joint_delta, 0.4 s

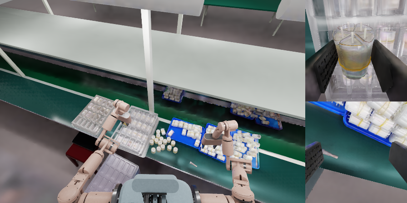R joints -54 65 89 -104 31 139 9, 417 -422 187, -1 -1 -100, -1 -100 1, 82. L joints -151 -99 117 -50 -19 105 -5, 616 277 214, 7 -1 -100, -39 -92 -2, 40. Camera -53 -9 1343, 63 3 -77, 2 -100 -3

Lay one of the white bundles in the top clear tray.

L479525447556522512550490
